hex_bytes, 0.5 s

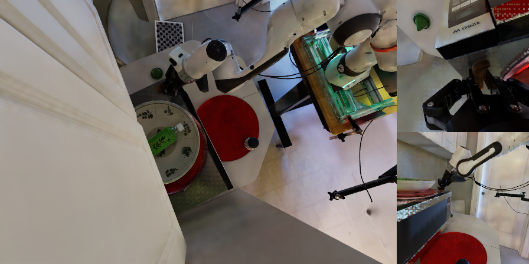R -144 924 336, -59 81 -5, 8 0 -100, 24. Camera 1249, 0 99 15, 100 0 0

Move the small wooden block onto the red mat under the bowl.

7F480280B80080080084E
